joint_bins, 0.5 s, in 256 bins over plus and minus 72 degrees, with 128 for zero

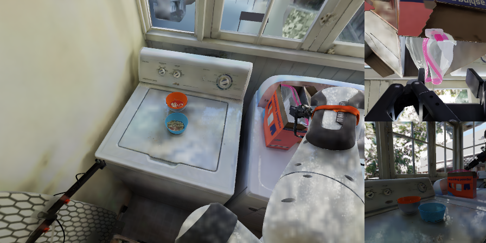R joints -51 19 20 -94 54 139 -82, 707 -346 240, 78 21 -58, -24 97 3, 60. Camera 161 -36 769, 55 19 -81, 29 -96 -3

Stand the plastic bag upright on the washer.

129 130 128 129 129 129 127 58
